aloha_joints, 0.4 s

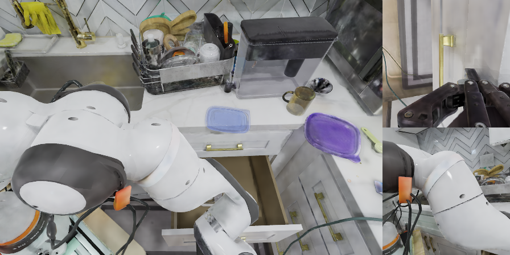R joints -42 52 -15 -106 60 142 -54, 336 -463 -278, 25 20 -95, 74 59 32, 0. Camera 163 -448 569, 49 36 -79, 59 -81 0
[-0.738, 0.912, -0.266, -1.856, 1.045, 2.486, -0.935, 0.00]

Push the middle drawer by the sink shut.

[-0.793, 0.938, -0.142, -1.798, 1.143, 2.388, -0.974, 0.00]
